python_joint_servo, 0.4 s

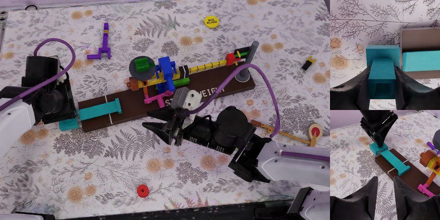R joints 51 82 27 55 -14 -1, 229 40 175, 42 91 0, 91 -42 2, 25. L joints -9 85 52 -31 -7 -16, 311 271 60, 45 5 -89, 15 -99 2, 28. Camera -47 19 813, 42 -2 -91, -7 -100 -1
right.servo_j([0.882, 1.434, 0.469, 0.964, -0.252, -0.010])
right.gripper.move(0.025)
left.servo_j([-0.164, 1.483, 0.905, -0.544, -0.129, -0.276])
left.gripper.move(0.028)

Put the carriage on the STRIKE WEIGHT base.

right.servo_j([0.883, 1.448, 0.431, 1.022, -0.255, 0.006])
right.gripper.move(0.026)
left.servo_j([-0.187, 1.470, 0.904, -0.542, -0.169, -0.330])
left.gripper.move(0.000)
